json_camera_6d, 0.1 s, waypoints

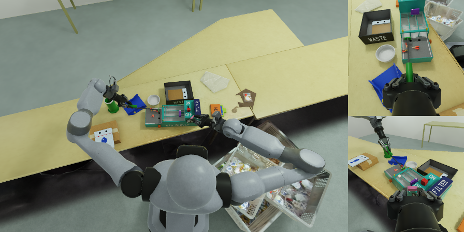R 120 11 1179, -62 -19 76, 65 -67 36, 30. L -299 -66 1311, 54 38 75, -1 90 -45, 20. Camera 1249, 0 -46 -89
{"right": {"position": [0.120, 0.011, 1.179], "rotation": [-0.442, -0.716, -0.540, 0.647, -0.672, 0.362], "gripper": 0.030}, "left": {"position": [-0.299, -0.066, 1.311], "rotation": [0.843, -0.236, -0.484, -0.005, 0.895, -0.445], "gripper": 0.020}}

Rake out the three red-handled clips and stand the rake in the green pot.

{"right": {"position": [0.120, 0.011, 1.179], "rotation": [-0.447, -0.714, -0.538, 0.643, -0.675, 0.361], "gripper": 0.000}, "left": {"position": [-0.309, -0.165, 1.184], "rotation": [0.960, 0.243, -0.142, -0.276, 0.907, -0.318], "gripper": 0.000}}
